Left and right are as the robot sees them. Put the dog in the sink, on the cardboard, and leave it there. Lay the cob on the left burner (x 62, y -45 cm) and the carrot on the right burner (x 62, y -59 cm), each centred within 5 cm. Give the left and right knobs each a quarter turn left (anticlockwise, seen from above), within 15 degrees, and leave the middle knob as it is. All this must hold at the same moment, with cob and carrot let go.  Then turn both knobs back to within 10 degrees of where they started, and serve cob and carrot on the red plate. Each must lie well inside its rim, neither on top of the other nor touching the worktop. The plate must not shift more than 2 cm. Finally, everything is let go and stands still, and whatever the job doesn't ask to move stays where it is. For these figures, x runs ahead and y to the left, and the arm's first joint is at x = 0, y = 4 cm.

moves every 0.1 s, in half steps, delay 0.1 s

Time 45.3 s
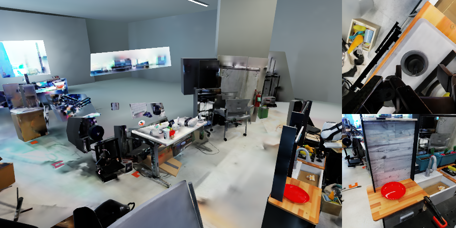C519 R845734615500600499400500505054e853599521

R504546511
R502532510
R502522512
R502512512
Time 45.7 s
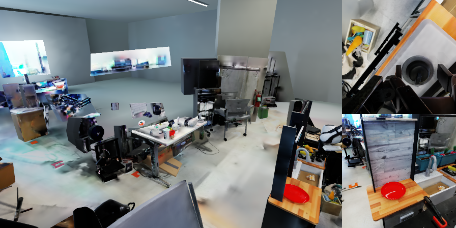C519 R845740615501600499400501505054e853604521

R502508510
R503504508
R502504505
R503504503
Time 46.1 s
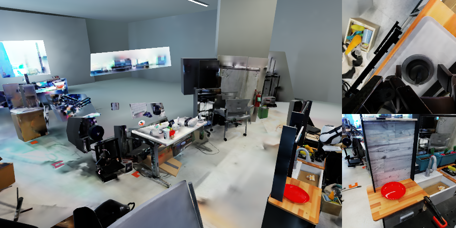C519 R845741616500600500400500505054e853606521

R503504503
R504504502
hold
R498502499499500502460
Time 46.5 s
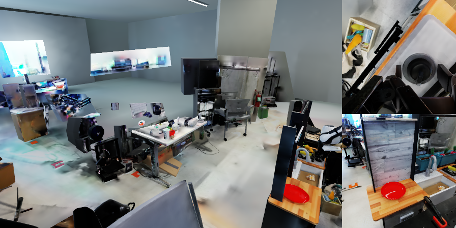C519 R846742616500600500400500505054e854607521

R496500498499500502460
R496498498499500502460
R498498499499500502460
R501498498500498500463
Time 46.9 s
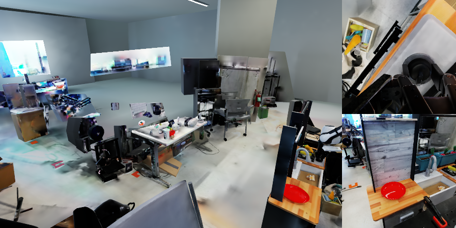C519 R845742616500600500400500506037e854607522

R501498498500498500463
R501498498500498500463
hold
R501498498500480500490
R501498498500462500490
R501498498500424500490
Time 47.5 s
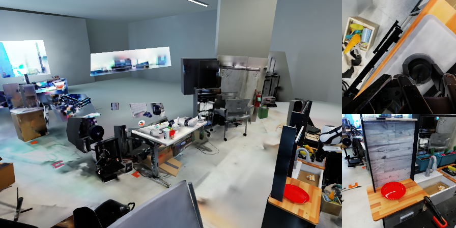C519 R845742616500600500400500501037e854607522

R501498498500392500490
R500498500500364500490
R500498500500348500490
R500498500500340500490
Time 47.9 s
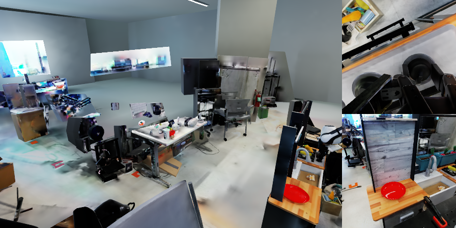C519 R846742616500600499413500450037e858607522

R500498500499338502490
R500500500501364503490
R500500500502390501490
R497500501502428501490
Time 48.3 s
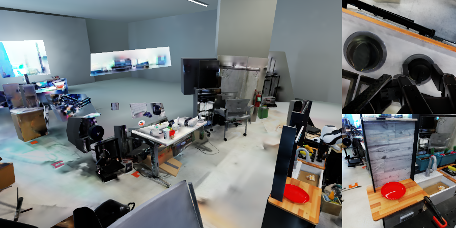C519 R846742616499600498471498404037e863607522

R497500501503456499490
R497500501501476498490
R497500501502486496490
R497500501502490496490
